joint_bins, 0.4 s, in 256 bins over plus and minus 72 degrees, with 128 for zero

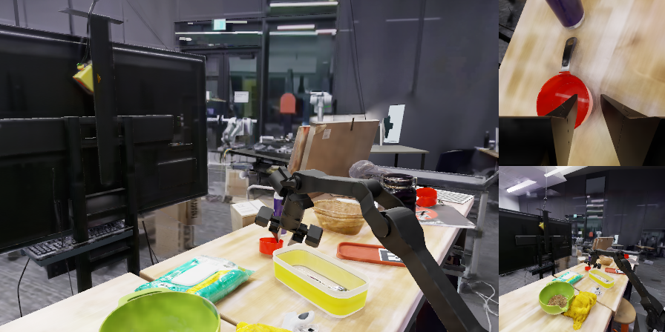R joints -31 137 130 -54 9 50, 480 -323 38, 33 -39 -86, -94 -17 -28, 28. Camera 156 565 432, 44 -88 -18, -90 -44 1

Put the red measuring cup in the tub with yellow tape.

128 128 128 128 128 128 0
